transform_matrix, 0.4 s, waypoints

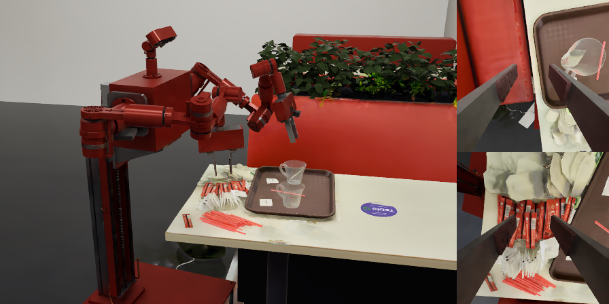R 264 19 83, 3 13 -99, 90 44 9, 49. L 457 310 143, 32 0 -95, 1 -100 0, 47. Camera 902 -1677 818, -32 88 -34, 94 34 0
right matrix: -0.443 0.896 0.032 0.264 0.891 0.436 0.129 0.019 0.101 0.085 -0.991 0.083; gripper: 0.049
left matrix: 0.949 0.011 0.316 0.457 0.012 -1.000 0.000 0.310 0.316 0.004 -0.949 0.143; gripper: 0.047

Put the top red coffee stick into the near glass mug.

right matrix: -0.430 0.903 -0.020 0.262 0.897 0.429 0.110 0.020 0.107 0.030 -0.994 0.036; gripper: 0.047
left matrix: 0.949 0.012 0.316 0.457 0.012 -1.000 0.000 0.310 0.316 0.004 -0.949 0.143; gripper: 0.045
